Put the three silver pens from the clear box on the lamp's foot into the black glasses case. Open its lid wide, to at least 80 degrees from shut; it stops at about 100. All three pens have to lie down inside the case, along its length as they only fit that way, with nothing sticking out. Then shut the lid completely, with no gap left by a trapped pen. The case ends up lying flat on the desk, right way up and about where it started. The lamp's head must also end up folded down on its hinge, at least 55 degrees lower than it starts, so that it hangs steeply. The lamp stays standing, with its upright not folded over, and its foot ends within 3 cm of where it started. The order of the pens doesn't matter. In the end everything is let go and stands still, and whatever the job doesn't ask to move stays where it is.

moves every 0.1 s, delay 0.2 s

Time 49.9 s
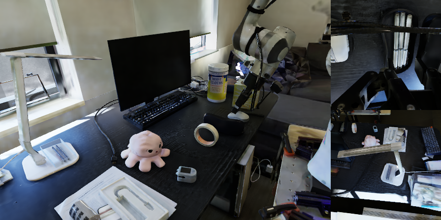C526 R570601444457590501451477416037e606447380

R499496497
R499497499
hold
hold
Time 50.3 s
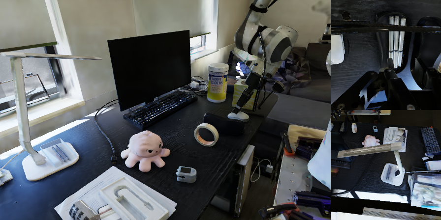C526 R570599443456590500452476416037e606447379

R500502501
R500502501
R500502501
R500502501
R500502501
R500502501
R500502501
R500502501
R500502501
R500502501
R500502501
hold
R500501502
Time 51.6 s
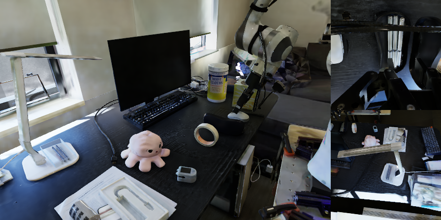C526 R570599442456590499452476416037e606446378

R500500502
R500500503
R500499503
R496489500500499496475
R493480497499497492475
R485476487498496489466
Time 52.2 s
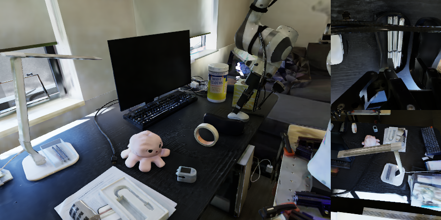C526 R569599442457590499452476416035e606446377

R478473478499496488476
R473478467500497489486
R473485457501498490495
R477491453501498490500
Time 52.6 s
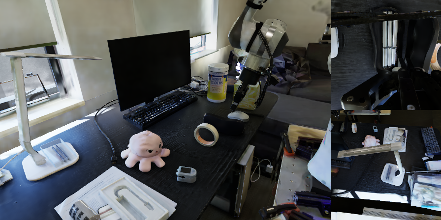C526 R562594438467594494454478414000e606445371

R480495453501498490500
R483501458501499491500
R485507463502499491500
R493517475502500493500
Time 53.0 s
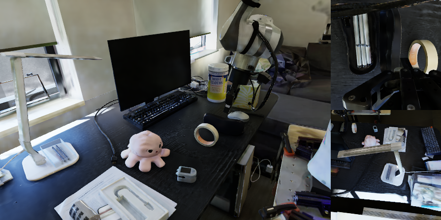C526 R553593427474596491455480413000e605444366

R500525485502500495500
R505533494502500497500
R506538499
R505530500
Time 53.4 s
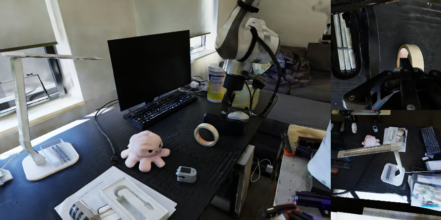C526 R551599421479598493455484412000e602445368

R502520501
R505506514
R510496527
R517492538504499499500
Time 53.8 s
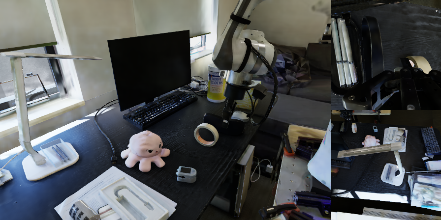C526 R553605422480598492454484412000e599447374

R522492542506499497500
R523500540507500496500
R521506535507501496500
R516510527506501496500
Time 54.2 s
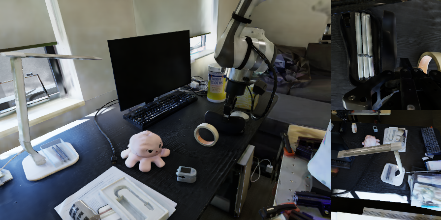C526 R558603434482598498455490411000e599447377

R512515521505501496500
R509516518505501497500
R507516515504501497500
R506515513504500498500
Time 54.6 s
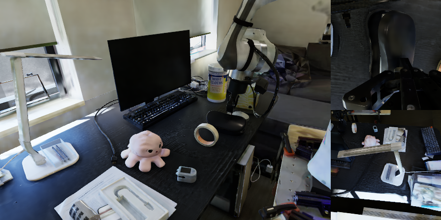C526 R562606440485599504454496411000e598449382

R505511510503500498500
R504510508
R503510506
R503510506
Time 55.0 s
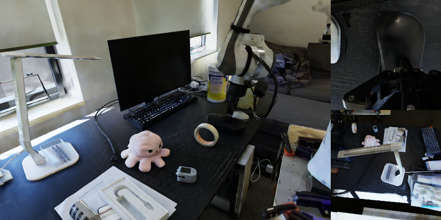C526 R563609442487599506454499411000e596451386

R503511505
R502510505
R501508504
R500506502
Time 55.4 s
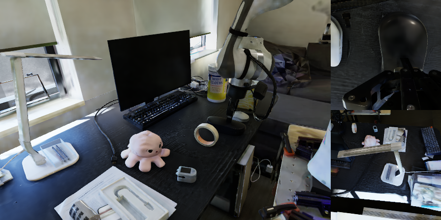C526 R564611443488599506454500411000e596452388

R500506502
R500506502
R500506502
R500506502
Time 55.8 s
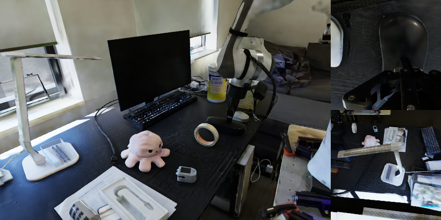C526 R564611443488599506454500411000e596451387

R500506502
R500506502
R492483502501499501500
R485460501502499502500
R471441499502500503500
R461426493502501504500
R451425486502501505500
R446430483502501505500
R442440482502502505500
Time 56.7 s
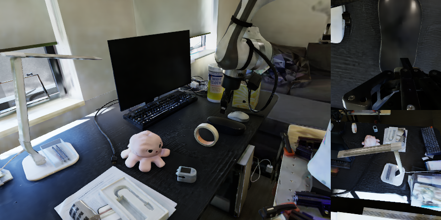C526 R552596445484598509455501411000e600448377

R439448483502502504500
R437453484501502504500
R436455485501501503500
R436456487501501503500
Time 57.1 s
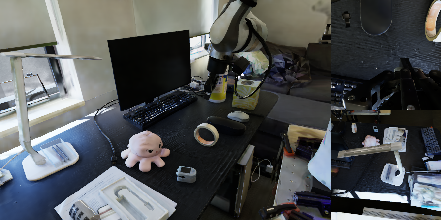C526 R533580442479597513454501411000e605445366

R435456488502502503500
R435456489502502504500
R435456489502502504500
R435458489502502505500
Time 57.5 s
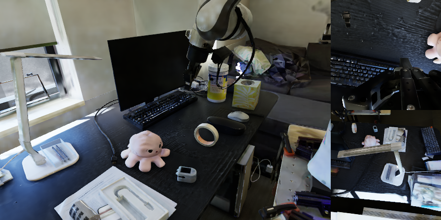C526 R513567439473595516453501412000e604444364

R434459490503502505500
R432461491504502506500
R431463491504502507500
R430463492504503508500
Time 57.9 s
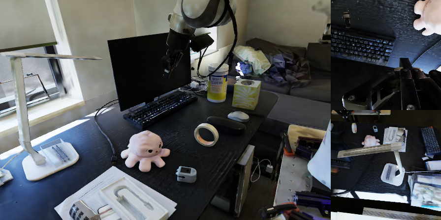C526 R493553436467592520452502412000e602445363

R429463493505503510500
R428462494506503511500
R426462493506503512500
R425461493506502513500
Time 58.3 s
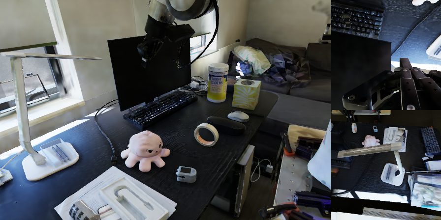C526 R473540433459587526450502413000e597446366

R424461493506502513500
R431467496506502512500
R438472499505502510500
R444477502505502510500
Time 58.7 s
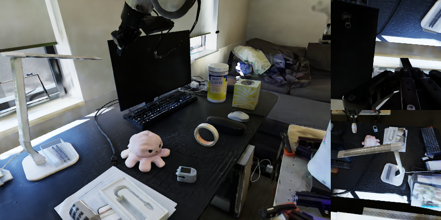C526 R453528430449579533448502415000e591448370

R457484504503502507500
R457488508504502508500
R455491512504502508500
R450491514505501509500
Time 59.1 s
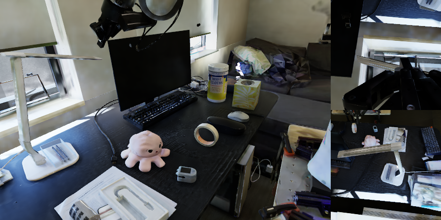C526 R440523431444574537447502416000e584451374

R457494512504501508500
R456498516504501508500
R455501520504501508500
R453502523505501509500e464530520
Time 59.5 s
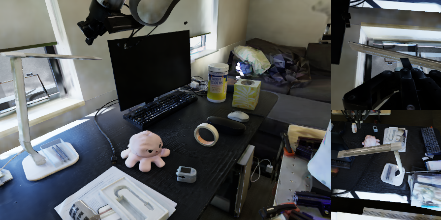C526 R429521434439568541445502416000e577456378

R458502520504501508500
R461503519504501508500
R465502518503501507500
R469500516503500506500
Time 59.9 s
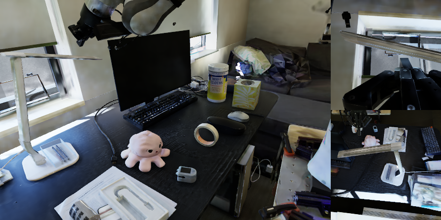C526 R418523441435562545444501417000e568463382

R472499513503500506500
R476498511503500505500
R480498509502500505500
R482497508502500504500
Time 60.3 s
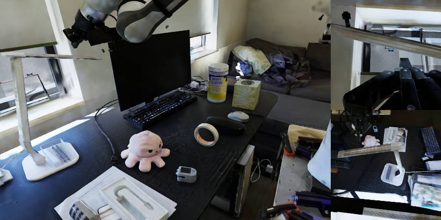C526 R412524444433558546444501417000e563468384

R484497507502500504500
R485497507502500504500
R486497506502500504500
R488497505502500503500
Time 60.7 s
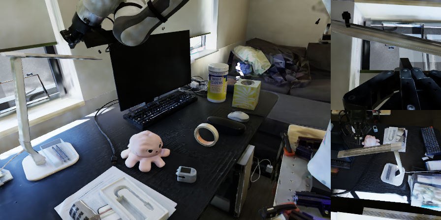C526 R409525446432557547444501417000e560471385

R491497504501500503500
R493497502
R494496501
R495496501
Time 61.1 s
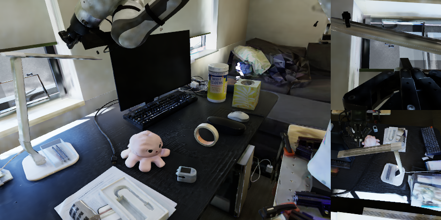C526 R407525447432556547443501418000e559473386

R496496501
R497497501
R498499501
hold
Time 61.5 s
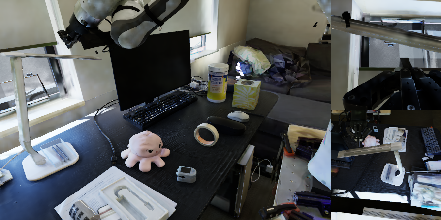C526 R406524447431554548444500417000e558474386

hold
hold
hold
hold
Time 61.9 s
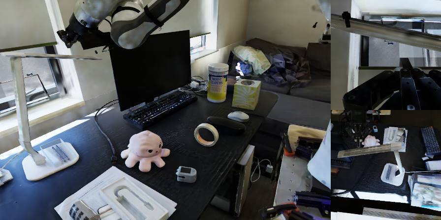C526 R406524447431554548444500417000e558475386

R499514498
R498529497
R498532497
R498540499
R500542502
R501535503
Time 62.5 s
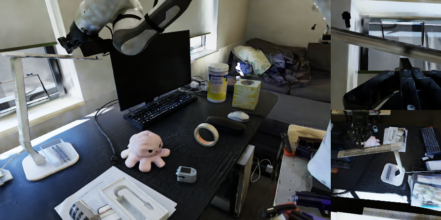C526 R405532447431554548444500417000e556477386

R501540505
R501544505
R501538505
R500542505
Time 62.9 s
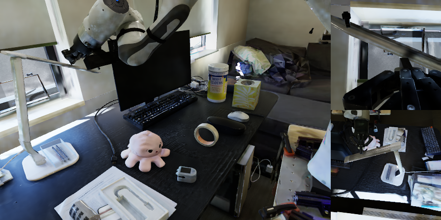C526 R406542448430554548444500417000e552481385

R500544505
R500537504
R498541502
R497544501
